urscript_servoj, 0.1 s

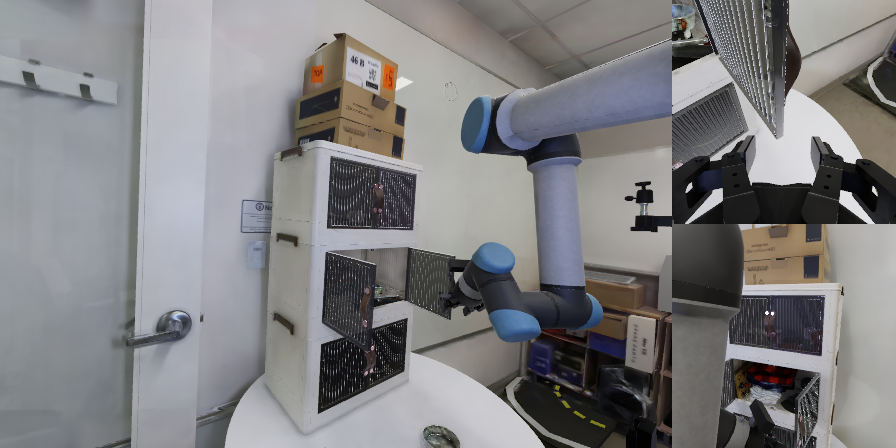R joints -204 -7 106 -237 -99 8, 593 -160 358, 60 -44 -67, -59 -81 1, 50. Camera 92 558 623, 86 -50 -3, -50 -86 5
servoj([-3.5582, -0.1180, 1.8525, -4.1321, -1.7308, 0.1379])
rq_move(105)

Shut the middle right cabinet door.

servoj([-3.5468, -0.1229, 1.8241, -4.0972, -1.7393, 0.1459])
